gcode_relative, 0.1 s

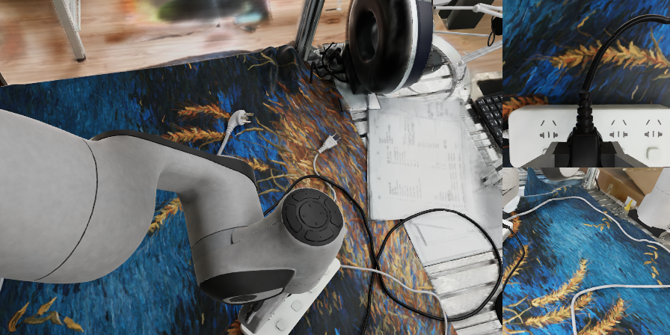R 629 -138 88, 3 -4 -100, 81 59 0, 20. Camera 481 -280 820, 17 43 -88, 97 -23 8

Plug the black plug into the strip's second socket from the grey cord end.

G91 G1 X-0.7 Y-0.9 Z-2.7 A0.0 B0.0 C0.0 S0.5
